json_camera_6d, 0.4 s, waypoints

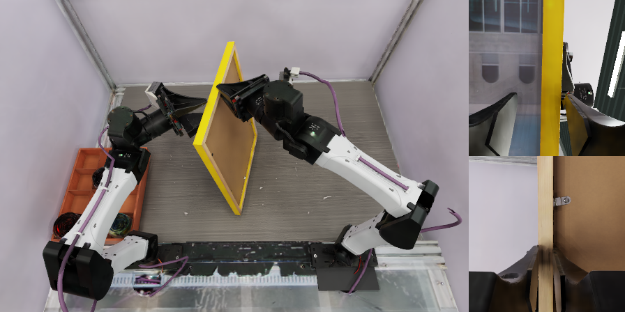R -24 -161 691, -52 -66 54, 21 52 83, 15. L -73 -115 690, 85 -51 12, -21 -54 -81, 51. Camera 954, -2 -50 -87
{"right": {"position": [-0.024, -0.161, 0.691], "rotation": [0.827, -0.547, 0.130, 0.213, 0.518, 0.829], "gripper": 0.015}, "left": {"position": [-0.073, -0.115, 0.690], "rotation": [-0.478, -0.670, 0.568, -0.212, -0.540, -0.815], "gripper": 0.051}}

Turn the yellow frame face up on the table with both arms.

{"right": {"position": [-0.026, -0.159, 0.693], "rotation": [0.817, -0.561, 0.133, 0.221, 0.517, 0.827], "gripper": 0.000}, "left": {"position": [-0.072, -0.114, 0.686], "rotation": [-0.471, -0.675, 0.568, -0.213, -0.538, -0.816], "gripper": 0.000}}
